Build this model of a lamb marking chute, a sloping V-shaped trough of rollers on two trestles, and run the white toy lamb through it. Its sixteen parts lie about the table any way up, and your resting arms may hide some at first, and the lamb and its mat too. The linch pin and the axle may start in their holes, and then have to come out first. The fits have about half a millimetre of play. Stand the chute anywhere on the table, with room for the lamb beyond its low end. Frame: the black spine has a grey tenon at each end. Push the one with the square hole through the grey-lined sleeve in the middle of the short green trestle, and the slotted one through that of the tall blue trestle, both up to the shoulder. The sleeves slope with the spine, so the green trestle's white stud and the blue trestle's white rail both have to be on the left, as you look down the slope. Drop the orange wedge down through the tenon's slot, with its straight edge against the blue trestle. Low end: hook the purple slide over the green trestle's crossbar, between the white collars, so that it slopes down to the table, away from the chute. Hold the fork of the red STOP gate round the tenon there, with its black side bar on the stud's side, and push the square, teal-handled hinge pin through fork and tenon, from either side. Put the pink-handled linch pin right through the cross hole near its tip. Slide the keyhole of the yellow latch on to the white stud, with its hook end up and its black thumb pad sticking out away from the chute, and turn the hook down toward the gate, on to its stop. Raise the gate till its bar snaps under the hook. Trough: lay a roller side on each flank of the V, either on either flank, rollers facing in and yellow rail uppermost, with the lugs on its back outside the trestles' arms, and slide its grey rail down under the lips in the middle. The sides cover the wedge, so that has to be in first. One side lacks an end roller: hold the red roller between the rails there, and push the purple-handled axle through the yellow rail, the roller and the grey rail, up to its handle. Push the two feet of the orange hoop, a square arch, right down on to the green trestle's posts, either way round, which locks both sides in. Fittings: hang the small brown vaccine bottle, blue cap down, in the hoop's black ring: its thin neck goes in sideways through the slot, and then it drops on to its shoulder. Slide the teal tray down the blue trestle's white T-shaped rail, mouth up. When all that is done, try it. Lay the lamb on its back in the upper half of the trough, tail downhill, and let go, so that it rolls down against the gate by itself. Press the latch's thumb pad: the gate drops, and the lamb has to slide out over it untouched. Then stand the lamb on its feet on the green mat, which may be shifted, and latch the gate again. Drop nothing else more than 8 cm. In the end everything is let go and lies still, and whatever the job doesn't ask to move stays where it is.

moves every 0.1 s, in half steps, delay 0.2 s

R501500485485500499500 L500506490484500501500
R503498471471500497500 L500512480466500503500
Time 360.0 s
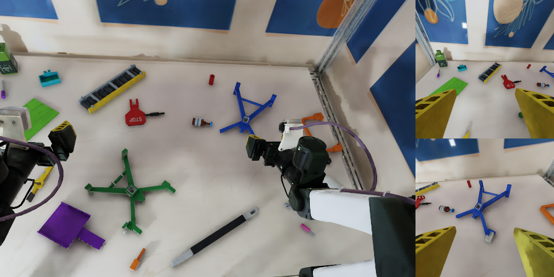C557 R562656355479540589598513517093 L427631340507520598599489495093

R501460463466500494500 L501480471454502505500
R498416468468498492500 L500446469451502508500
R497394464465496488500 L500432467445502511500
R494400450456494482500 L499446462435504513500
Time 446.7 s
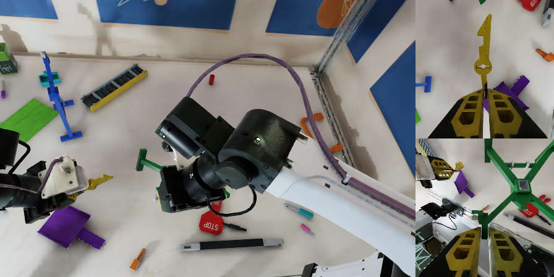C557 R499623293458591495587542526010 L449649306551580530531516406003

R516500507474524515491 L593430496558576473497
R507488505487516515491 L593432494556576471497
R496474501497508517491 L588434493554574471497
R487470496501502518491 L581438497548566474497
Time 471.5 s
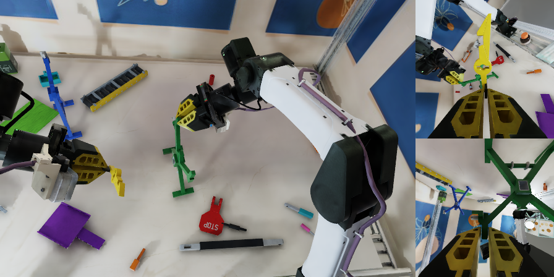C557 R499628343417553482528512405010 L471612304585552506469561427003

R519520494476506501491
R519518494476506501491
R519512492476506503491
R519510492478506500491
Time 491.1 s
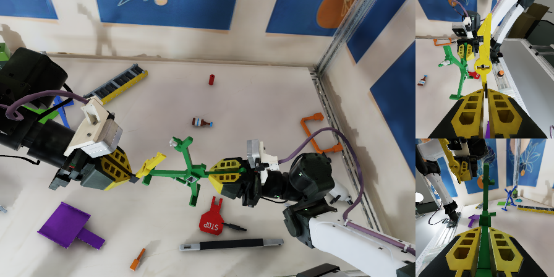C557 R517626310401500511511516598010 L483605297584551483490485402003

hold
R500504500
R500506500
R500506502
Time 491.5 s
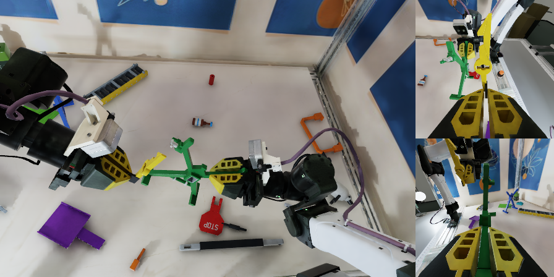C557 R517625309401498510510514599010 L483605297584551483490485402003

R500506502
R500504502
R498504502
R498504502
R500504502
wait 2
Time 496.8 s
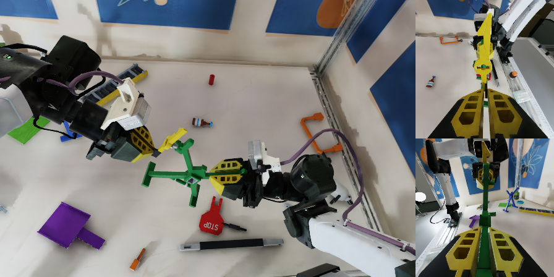C557 R517626309401499510510515598010 L490613313584553484491484402003

L504492497
L506490499
L506490499502502498497
L506490497506504497497
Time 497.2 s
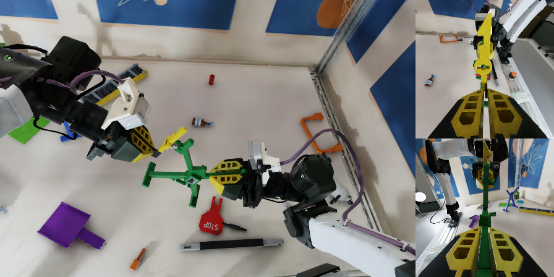C557 R517626309401499510510516598010 L490613313584553484492483402003

L503492495509506496497
L502494498509506496497
L500496498509506496497
L502496498507504497497
L504496497506504497497
L505494495502502498497
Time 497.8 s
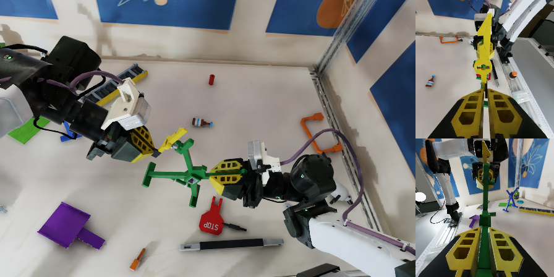C557 R517626309401499510510516598010 L490613314584553484491485402003

L507490493498500498497
L509488492
L508488490496498499497
L507490493
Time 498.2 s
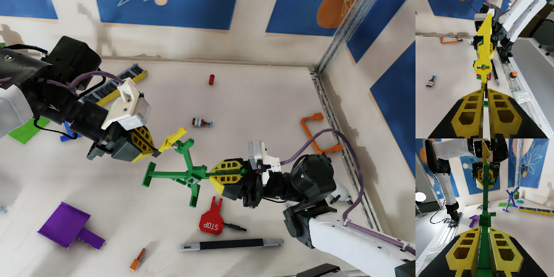C557 R517626309401499510510516598010 L490613314584553484492484402003

L503492495
L505494495506504497497
L509496494507506497497
L509496494506506497497
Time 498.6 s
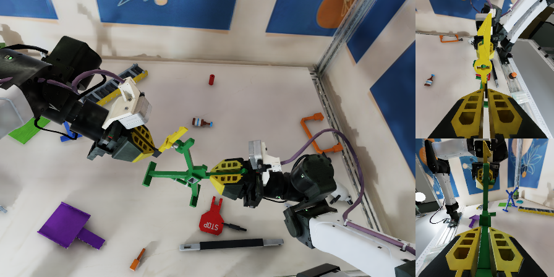C557 R517626309401499511510516598010 L490613314584552484493482402003

L511496492506504497497
L511496492504504497497
L509496492504504497497
R498496498 L508496490
R498496498 L508496490
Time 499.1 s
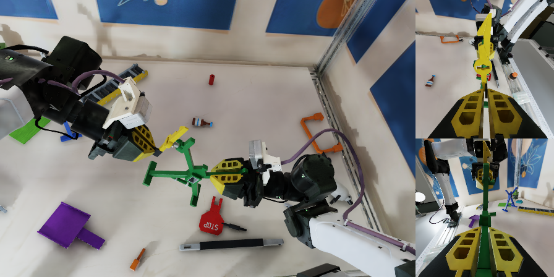C557 R518626309401499511511516598010 L490613314584552485493483402003

L508496490
R498496498 L508496490
L508496490
L506496491
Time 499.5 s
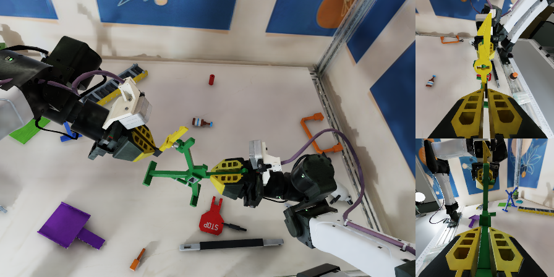C557 R518626309401499511511516598010 L490613314584552485493484402003

L506496491
L506496491
L508496490
L508496490
L506496491
L501498494
L495498497498500500497
L492500500
L491496498
L489490494500502498497
L489486496
L487484498502502498497
L489484498
L490484500
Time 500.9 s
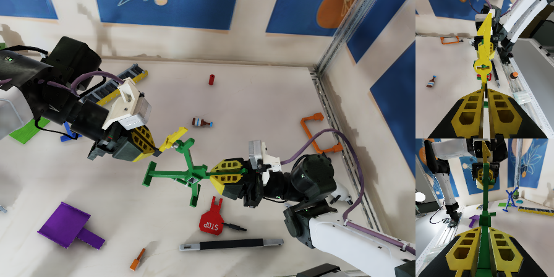C557 R517626309401499510510516598010 L490613314584552485492485402003

L490484500
L492484500
L492484500
R501498504 L492484502
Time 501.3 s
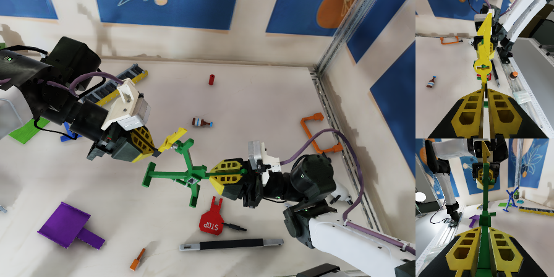C557 R517626309400499510510516598010 L490613313584552484491485402003

R503498506 L493486503
R503498506 L494490503
R503500506 L496496503
R503500506 L497498505
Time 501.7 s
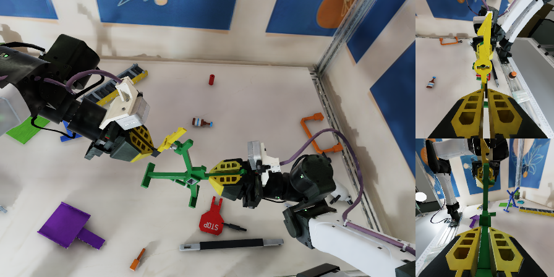C557 R517626308400499510509515598010 L489611313584552484490485402003

R503500504 L499498504
hold
hold
hold
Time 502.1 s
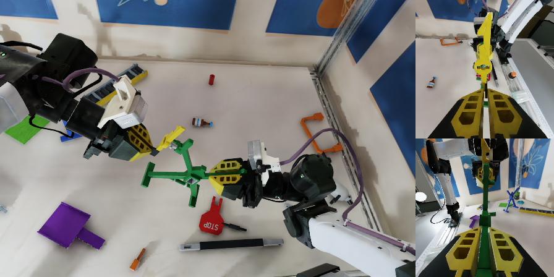C557 R517626309400499510509515598010 L489611313584551484490485402003

hold
L502502502
L504504501
L506506499498500498497
L506508499
L508510498
L508514498
L508514500500502500497
L506514501502502500497
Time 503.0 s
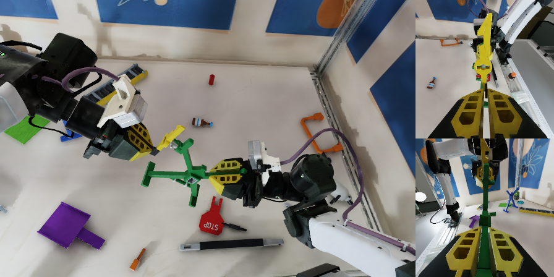C557 R517626309401499510510515598010 L489610313585551484490485402003

L506514497
L505514495
L503516493498500500497
L502514491496498501497
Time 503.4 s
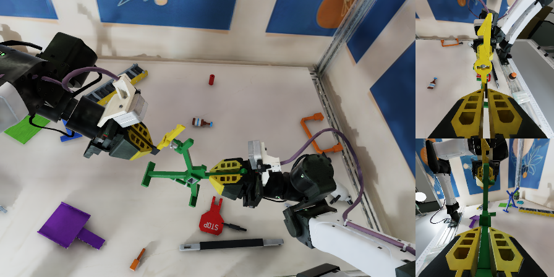C557 R517626309401499510510515598010 L489611313585551484490486402003

L504510491494498501497
L505506493492496502497
L507502495494496501497
L507500495494498501497
